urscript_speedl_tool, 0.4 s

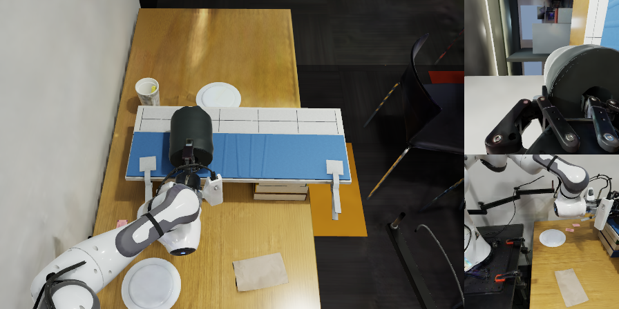R -129 1083 758, 1 1 100, -1 100 -1, 47. Camera 1369, 0 83 56, 100 0 0

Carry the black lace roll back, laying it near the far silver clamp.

speedl(in_tool([0.000, 0.030, 0.000, 0.00, 0.00, 0.00]), a=5)
rq_move(233)
